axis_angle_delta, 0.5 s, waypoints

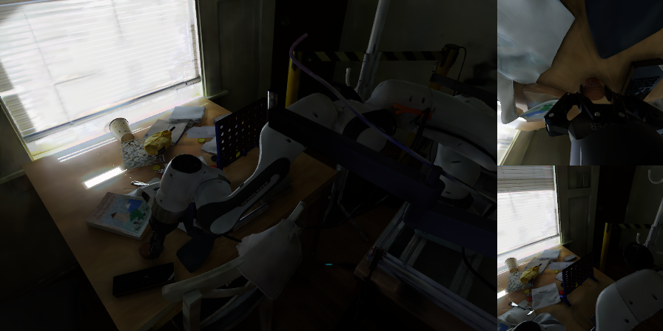R 554 674 20, 26 30 -92, -76 65 0, 53. Camera -19 880 784, 52 -57 -63, -73 -68 1

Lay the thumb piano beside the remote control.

position: 0.2 -0.1 0.0; rotation: 0.17 -0.08 -0.98 0.9; gripper: 1.3
